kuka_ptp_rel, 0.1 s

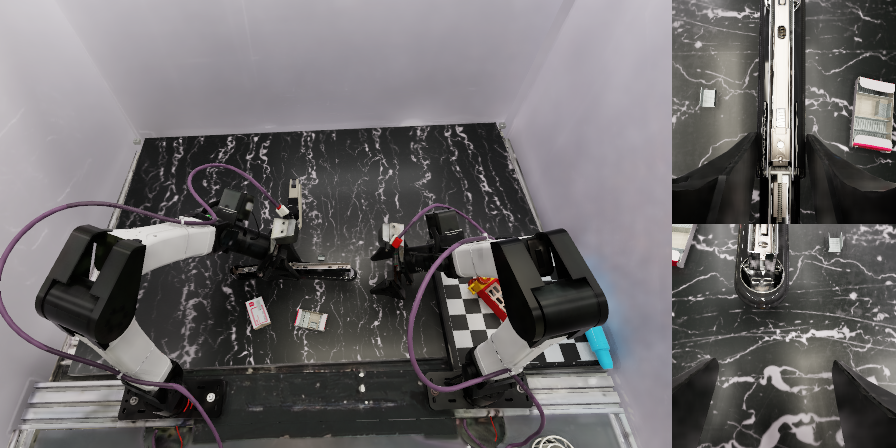R joints 11 93 31 6 -63 -51, 250 -117 43, 8 92 -38, 100 -9 -2, 78. L joints -23 99 51 -16 58 52, 257 56 70, -11 -87 -48, -99 6 12, 34. Camera -129 -37 835, 55 0 -84, -3 -100 -2

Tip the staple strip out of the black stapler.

R: GRIP(78.3)
L: PTP_REL {A1 -0.08, A2 -0.09, A3 -0.20, A4 0.16, A5 -0.09, A6 0.04}
L: GRIP(0.0)
